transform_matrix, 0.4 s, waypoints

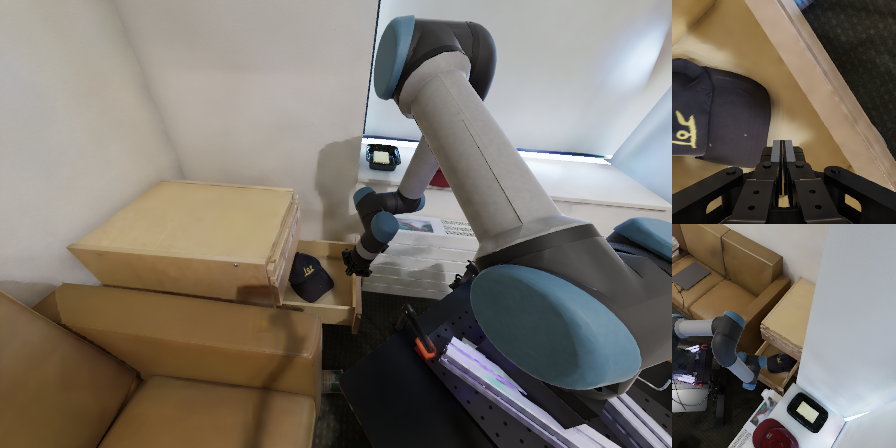R 479 39 -174, 30 11 -95, -90 -30 -32, 1. Camera 73 411 500, 62 -45 -64, -55 -83 5
matrix: 0.316 -0.901 0.296 0.479 -0.949 -0.298 0.107 0.039 -0.008 -0.315 -0.949 -0.174; gripper: 0.001

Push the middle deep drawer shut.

matrix: 0.398 -0.862 0.314 0.459 -0.917 -0.374 0.137 0.013 0.000 -0.343 -0.939 -0.175; gripper: 0.000
